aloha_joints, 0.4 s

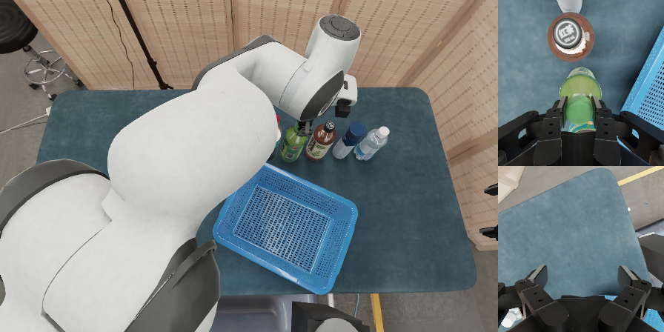R joints -25 -26 -8 -143 -4 118 32, 336 -477 298, 0 0 -100, -95 30 0, 85. L joints -33 25 1 -99 0 123 13, 559 -100 197, 0 0 -100, -100 0 0, 28. Camera 178 14 850, 36 3 -93, 10 -100 1
[-0.580, 0.430, 0.015, -1.724, -0.002, 2.146, 0.226, 0.33, -0.444, -0.447, -0.140, -2.502, -0.073, 2.058, 0.562, 1.00]

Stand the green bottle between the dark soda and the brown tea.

[-0.578, 0.421, 0.013, -1.739, -0.009, 2.160, 0.230, 0.51, -0.444, -0.447, -0.140, -2.502, -0.073, 2.058, 0.562, 1.00]
